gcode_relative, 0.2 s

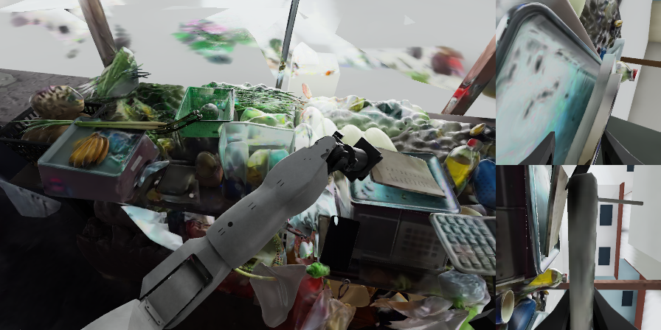R 396 -350 245, 97 22 -1, 1 0 100, 16. L 670 -194 196, 48 -72 -50, 27 -42 86, 37. Base. Head 10 47. Camera 145 70 685, 68 11 -73, 17 -98 1

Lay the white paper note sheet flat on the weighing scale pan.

T1 G91 G1 X0.0 Y0.0 Z0.0 A0.0 B0.0 C0.0 S0.0
T2 G91 G1 X-2.7 Y9.9 Z11.2 A-1.0 B-0.9 C0.0 S37.6
